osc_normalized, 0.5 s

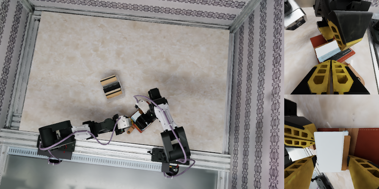R 167 -139 33, -32 43 -85, 67 -53 -52, 68. L 155 -75 33, 31 -81 -50, -93 -36 1, 0. Camera 55 -150 1451, 18 2 -98, 11 -99 0

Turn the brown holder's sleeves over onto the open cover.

[0.007, 0.002, -0.001, -0.001, -0.003, -0.014, -0.42, -0.029, 0.022, 0.020, 0.000, 0.000, 0.000, 1.00]
